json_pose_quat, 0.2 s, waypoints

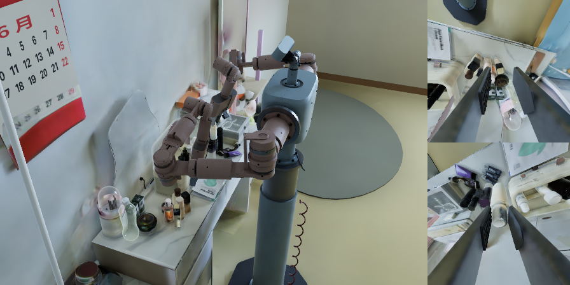R 377 -115 304, 34 -15 -93, 35 94 -2, 24. L 309 286 254, 13 20 -97, -24 96 17, 31. Camera -254 1454 1335, 31 -77 -56, -93 -37 0
{"right": {"position": [0.377, -0.115, 0.304], "rotation": [0.184, 0.170, 0.967, -0.043], "gripper": 0.024}, "left": {"position": [0.309, 0.286, 0.254], "rotation": [0.075, -0.113, 0.986, 0.093], "gripper": 0.031}}

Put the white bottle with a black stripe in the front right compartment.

{"right": {"position": [0.387, -0.089, 0.293], "rotation": [0.185, 0.143, 0.972, -0.034], "gripper": 0.017}, "left": {"position": [0.309, 0.287, 0.255], "gripper": 0.029}}
